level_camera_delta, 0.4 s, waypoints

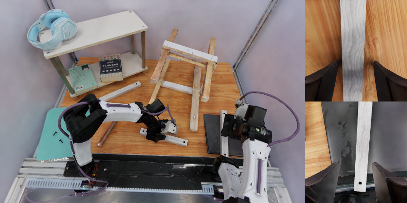R 380 719 324, 11 82 56, 98 0 -19, 56. L 51 826 348, 52 84 -17, -26 -3 -97, 52. Camera 846, 2 82 57, 100 -3 0

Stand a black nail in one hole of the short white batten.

R500500500500500500499 L436458527492461514490
